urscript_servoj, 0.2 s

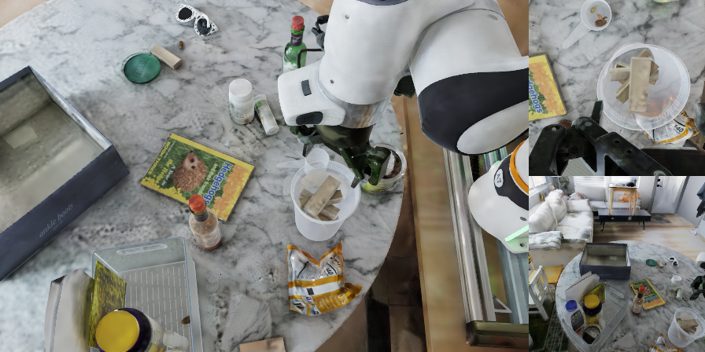R joints 11 -30 -7 -161 -3 134 -49, 349 36 201, 1 2 -100, -83 56 0, 82. Camera 428 365 816, 3 -45 -89, -100 -7 0
servoj([0.1956, -0.5254, -0.1149, -2.8151, -0.0442, 2.3365, -0.8634])
rq_move(7)

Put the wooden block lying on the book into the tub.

servoj([0.1604, -0.6029, -0.1296, -2.7242, -0.0730, 2.1522, -0.8958])
rq_move(0)
